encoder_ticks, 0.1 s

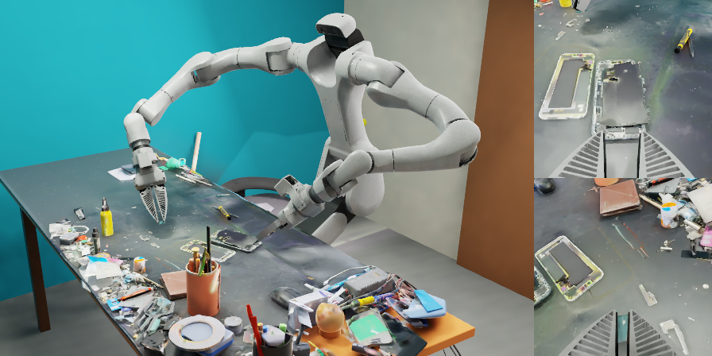R joints 8 -60 -105 -77 55 -11 55, 399 -176 65, 7 66 -75, 94 -30 -18, 11. L joints 110 66 -9 -138 -31 31 -32, 176 93 57, 28 -66 -70, -92 -38 -1, 36. Base. Camera 1061 1447 830, -52 -78 -34, -83 55 0
2138,1367,851,1177,2679,1918,2669,11,3305,2804,1948,473,1697,2406,1689,36,0,0,2048

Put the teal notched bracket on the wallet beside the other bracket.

2138,1387,859,1156,2708,1879,2625,8,3305,2804,1948,473,1697,2406,1689,36,0,0,2048
